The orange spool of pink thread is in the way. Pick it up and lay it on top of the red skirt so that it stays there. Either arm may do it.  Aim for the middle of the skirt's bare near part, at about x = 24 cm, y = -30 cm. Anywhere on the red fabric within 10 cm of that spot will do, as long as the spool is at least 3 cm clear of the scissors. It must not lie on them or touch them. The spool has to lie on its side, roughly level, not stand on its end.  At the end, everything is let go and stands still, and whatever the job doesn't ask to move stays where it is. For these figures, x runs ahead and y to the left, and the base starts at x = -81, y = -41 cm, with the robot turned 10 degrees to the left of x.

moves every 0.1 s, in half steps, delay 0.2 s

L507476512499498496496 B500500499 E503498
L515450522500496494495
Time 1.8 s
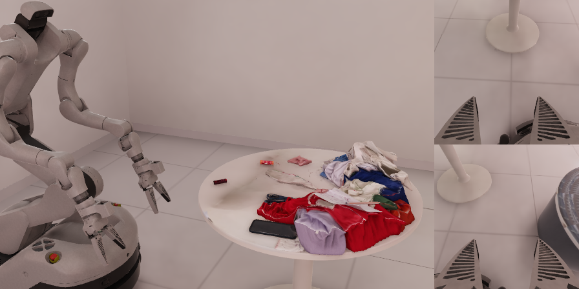C520 R403759656547586481466498406119e295652708 L436761765543589484466499406119e334652816 E500533

L517428534499494492488
L520412542498492488491
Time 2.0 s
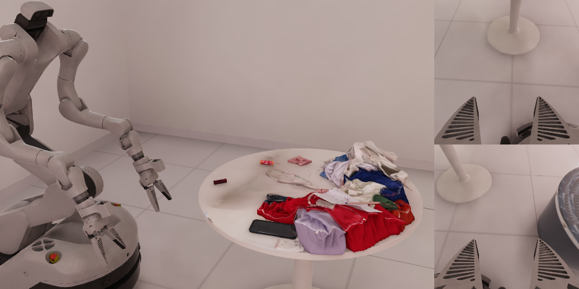C520 R403759656547586481466498406119e295652708 L438756767546588484467500405115e332652817 E500533

L522400547498490488486
L521396550498490488490
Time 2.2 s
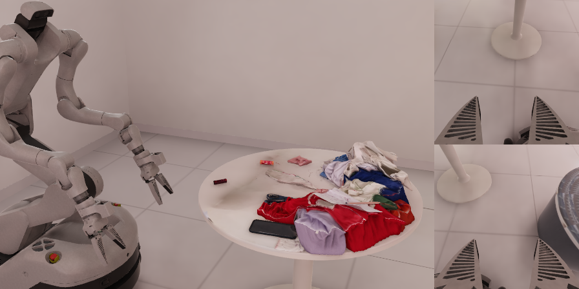C520 R403759656547586481466498406119e295652708 L441746771550585485470501405105e329651819 E500533

L525394550497490486485
L524394549497490486490
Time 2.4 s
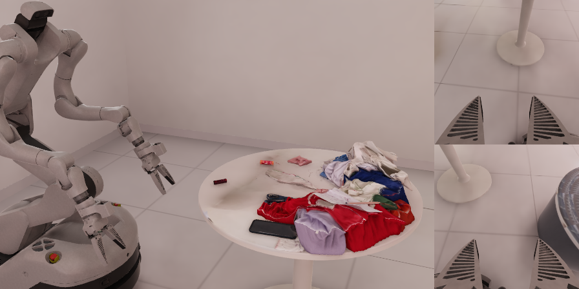C520 R403759656547586481466498406119e295652708 L444735776555583487474501403095e326650820 E500533

L524392547495490487486
L525392544495492487491
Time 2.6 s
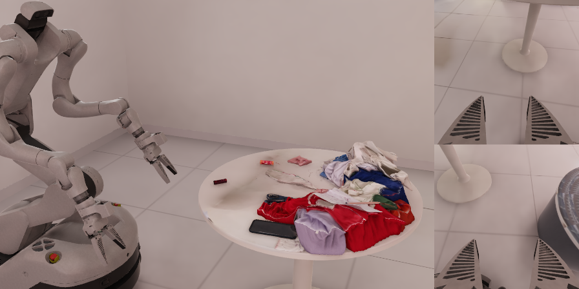C520 R403759656547586481466498406119e295652708 L447724782560579488478502403084e323649822 E500533

L525392544497492486485
L527392543497492486490
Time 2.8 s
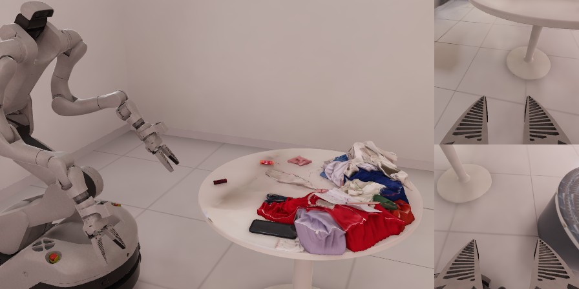C520 R403759656547586481466498406119e295652708 L450713788564576489481502402075e321648823 E500533

L525398540495492487487
L527400537495492487492
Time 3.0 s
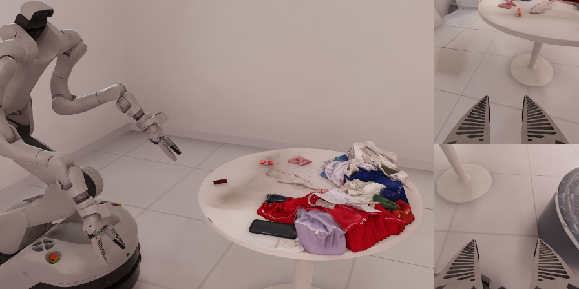C520 R403759656547586481466498406119e295652708 L453702793568573491485502401064e321648823 E500533

L524408530496494489489
L522418526496494489493
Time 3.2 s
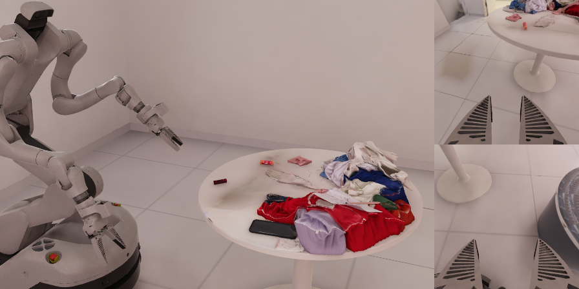C520 R403759656547586481466498406119e295652708 L455692798571570493488502401056e321648823 E500533

L520432520497496491492
L517442517497496493495
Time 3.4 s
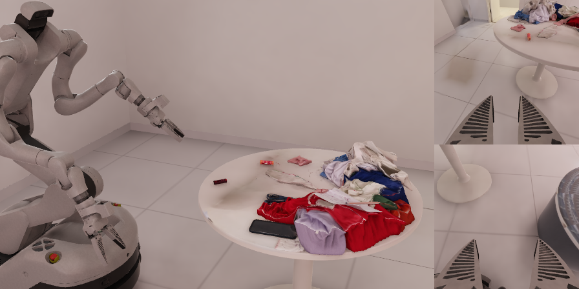C520 R403759656547586481466498406119e295652708 L457686801574567494490501400051e322648823 E500533

L509466514e512486549
L504488505e510488539
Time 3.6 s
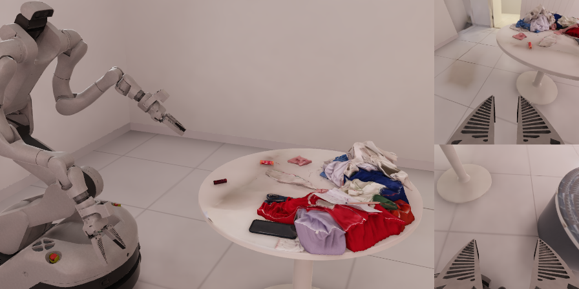C520 R403759656547586481466498406119e295652708 L459678803577564494492499400045e322648825 E500533

L499500509
L498504505
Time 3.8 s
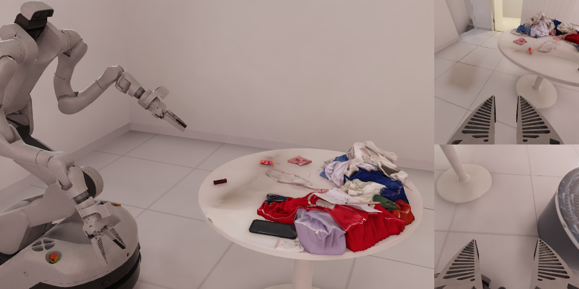C520 R403759656547586481466498406119e295652708 L460676803577563493492499400045e323647828 E500533

L497506503e497502493
L496506501e495502491
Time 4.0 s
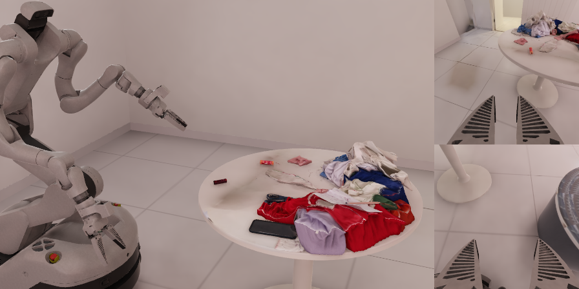C520 R403759656547586481466498406119e295652708 L460676803577563494493500400045e324646831 E500533

L497504499
hold
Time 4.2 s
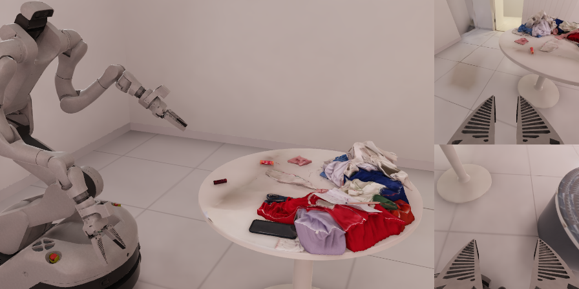C520 R403759656547586481466498406119e295652708 L460676804577563495493500400045e324646831 E500533

Le497502491
Le496504489
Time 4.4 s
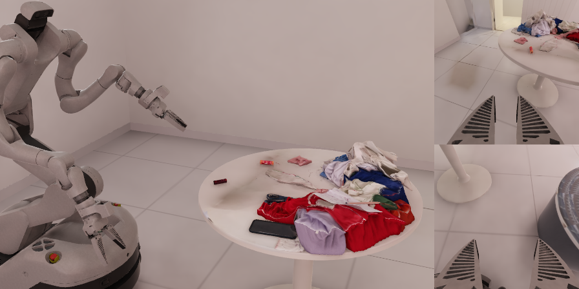C520 R403759656547586481466498406119e295652708 L460676803577564494493500400045e324646831 E500533

B505500495
B510500491
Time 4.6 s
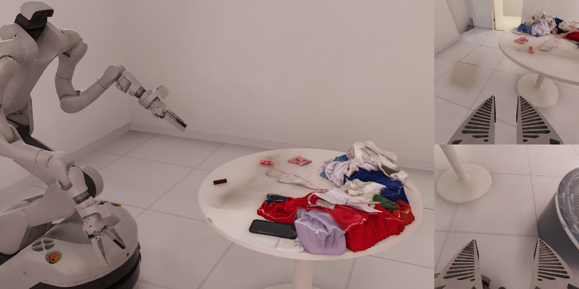C520 R403759656547586481466498406119e295652708 L460677804577564494493500400045e324646831 E500533

B515500487
B519500485
B521500485
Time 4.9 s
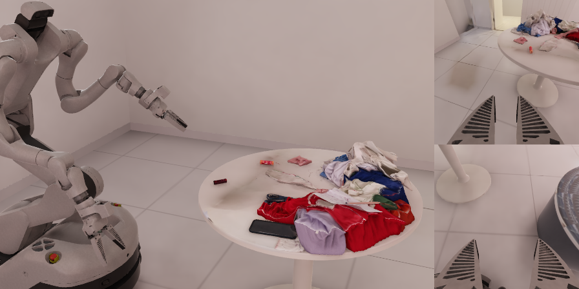C520 R403759655547586480464498407119e296652708 L462677802577564493491500400045e326646831 E500533

B521500485
B522500485
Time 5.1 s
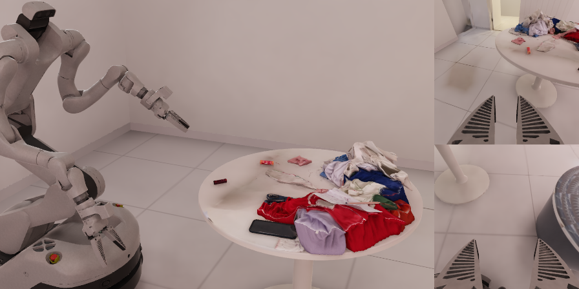C520 R403759653546586479463498407119e297652708 L464677799577564493490500400045e329646830 E500533

B522500485
B522500485
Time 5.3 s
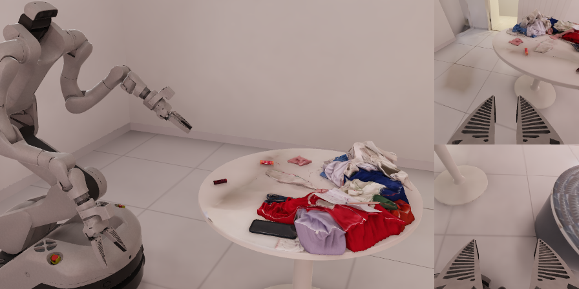C520 R404759651546586479462498408119e299652707 L468677796576564491488500401045e333646829 E500533

B522499485
B522499485
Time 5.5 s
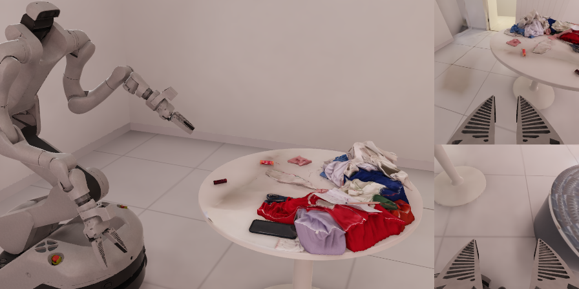C520 R405759649546586478461498408119e300652707 L470677793576564490487500401045e336646828 E500533

B522499485
B522499484
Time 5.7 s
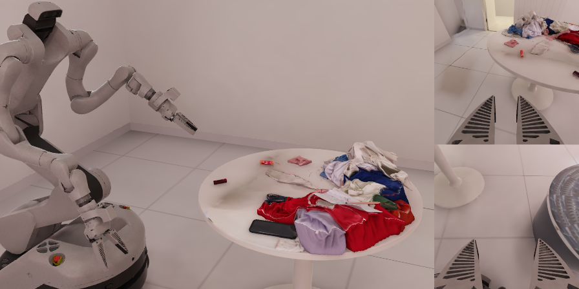C520 R406759646545586477459498409119e303652706 L474677789576564489485500401045e340646827 E500533

B522499484
B522499484
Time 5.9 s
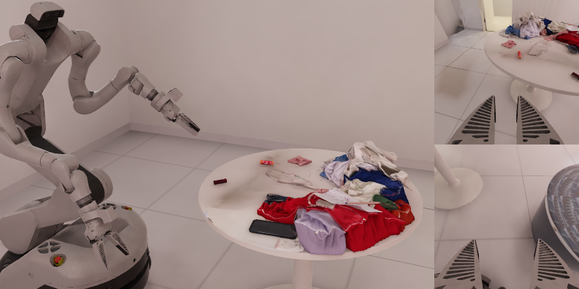C520 R407759645545586477458498409119e304652706 L476677787576564488484500401045e343646826 E500533

B522498485
B522498485
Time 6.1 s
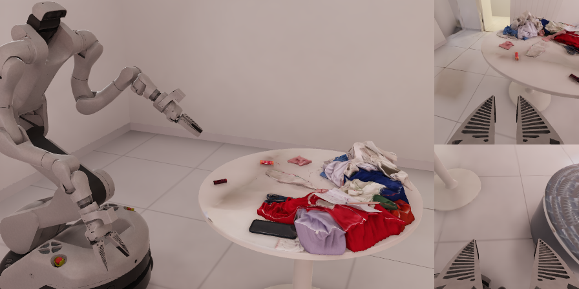C520 R408759643545586476456498410119e306652705 L479677784576564487483500401045e347646825 E500533

B522498485
B522498485
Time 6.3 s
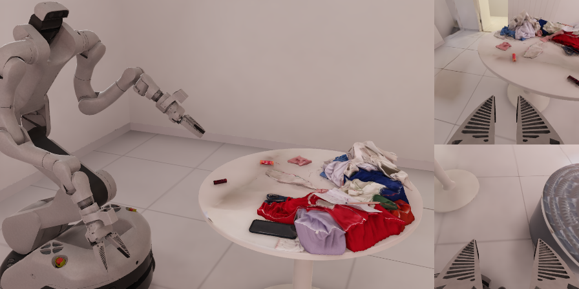C520 R408759640544586475455498411119e307652704 L482677780576564486481500402045e350646823 E500533

B522499485
B522499485
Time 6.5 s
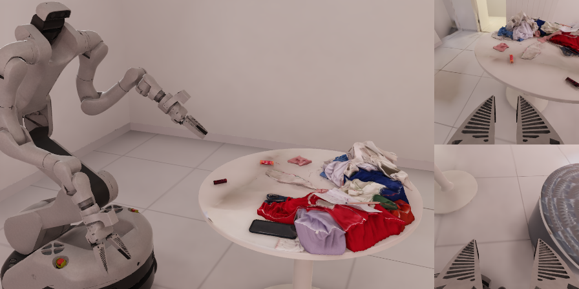C520 R409759638544586475454498411119e309652704 L485677777575564485480500402045e354646822 E500533

B522499485
B522499485
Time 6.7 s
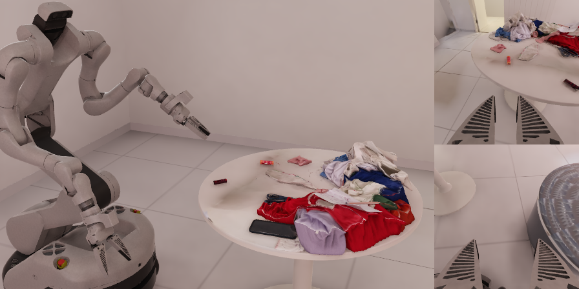C520 R410759635543586474452498412119e311652703 L488677773575564483478500402045e358646820 E500533

B522498484
B522498484
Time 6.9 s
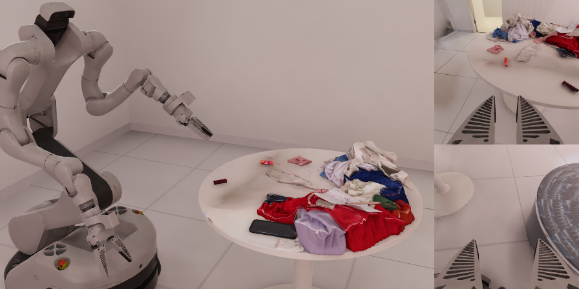C520 R411759633543586473451498413119e313652702 L491677769575564482477500403045e362646819 E500533

B523498485
B523499485
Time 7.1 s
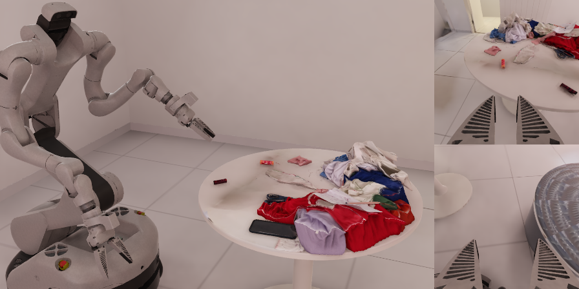C520 R411759631543586473449498414119e315652701 L494677766575564481475500403045e365646817 E500533

B523499485
B522499485
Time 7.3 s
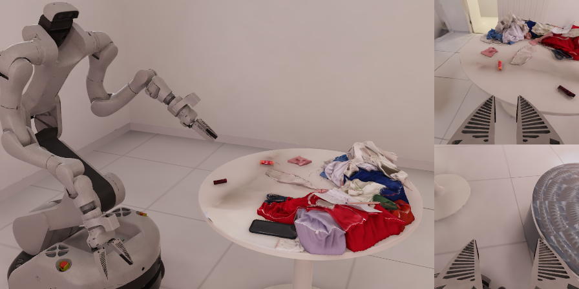C520 R412759629542586472448498414119e316652701 L496677763574564480474500403045e368646816 E500533

B522499484
B522499485
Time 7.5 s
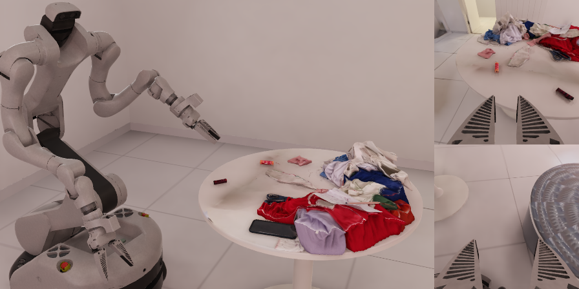C520 R413759626542586471447498415119e318652700 L499677759574564479472500404045e372646814 E500533

B522499485
B522499485
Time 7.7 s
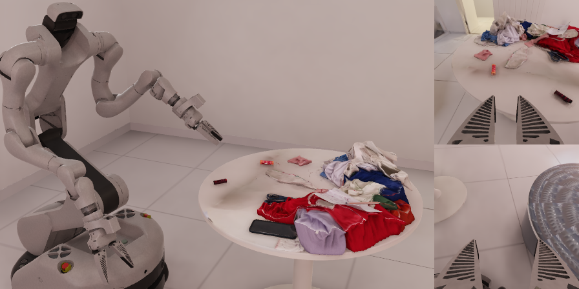C520 R413759624541586471446498416119e320652699 L501677755574564477471500404045e375646812 E500533

B522498484
B522498484
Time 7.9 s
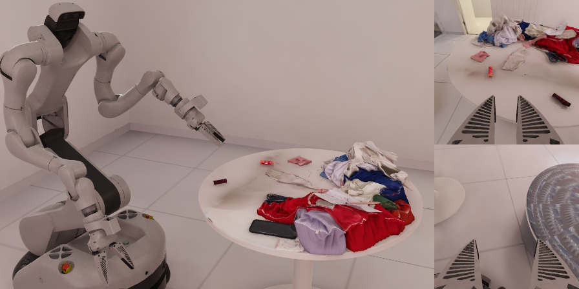C520 R414759622541586470444498417119e321652698 L504677752573564476469500405045e379646810 E500533

B523498484
B518499489
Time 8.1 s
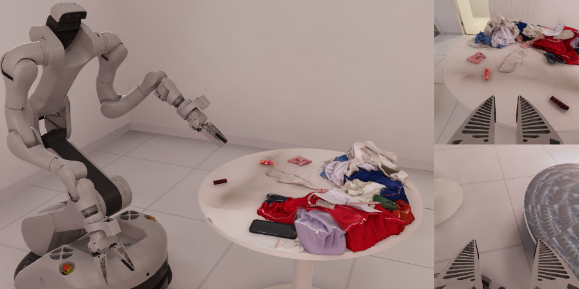C520 R414759619540586469443498418119e323652697 L506677748573564475468500405045e382646809 E500533

B513499494
B508499497
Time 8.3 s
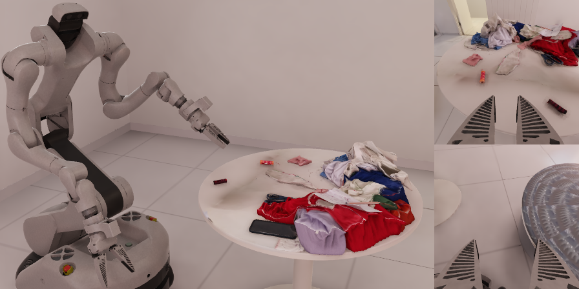C520 R414759618540586469442498418119e324652696 L508677745573564474467500406045e384646807 E500533

hold
hold
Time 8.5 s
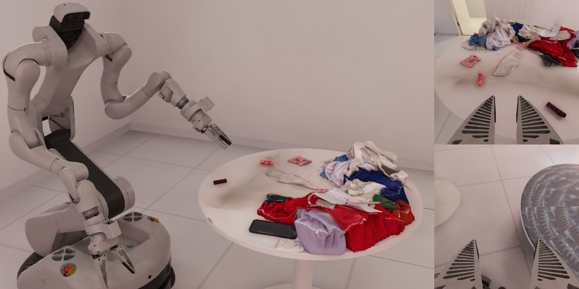C520 R415759616540586469442498419119e325652695 L510677743572564474466500406045e386646806 E500533

hold
hold
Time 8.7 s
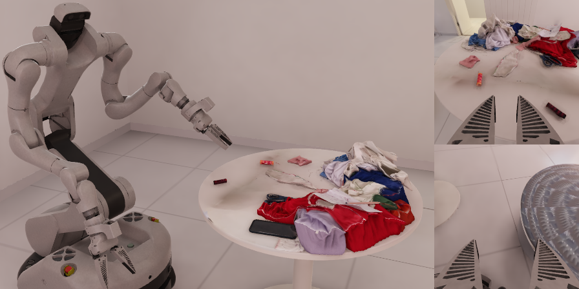C520 R415759616540586469442498419119e326652695 L510677743572564474466500406045e387646806 E500533

L525510511501498502500
L549518523502494503500
L575522532504492505500e573494511
L588526535502492506500e581492510
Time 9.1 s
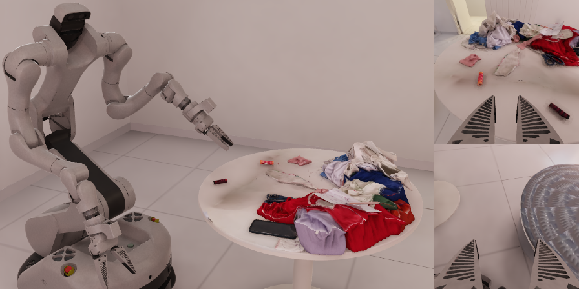C520 R415759616540586469442498419119e326652695 L513679744572565475467500406045e390646806 E500533

L595522539502492503500
L591518533501492502500
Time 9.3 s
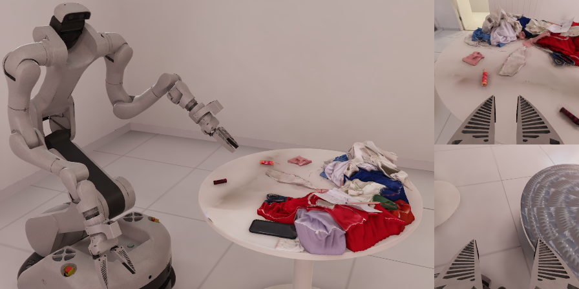C520 R415759616540586469442498419119e326652695 L522684749570568479471501404045e398645807 E500533

L582516527500492503500
L574512527501492502500
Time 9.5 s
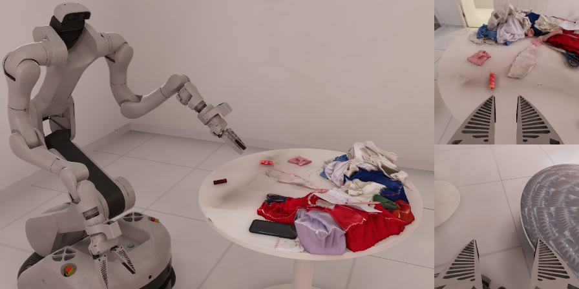C520 R415759616540586469442498419119e326652695 L528686752569569481472501404045e404645808 E500533

L563508521e553474518
L555506517500496500500e546470526
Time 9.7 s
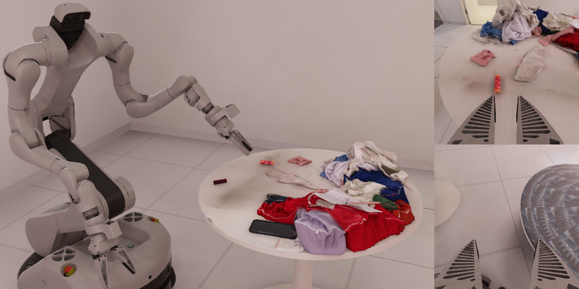C520 R415759616540586469442498419119e326652695 L537689756569571484476501403045e411643808 E500533

L533502515
L515494504
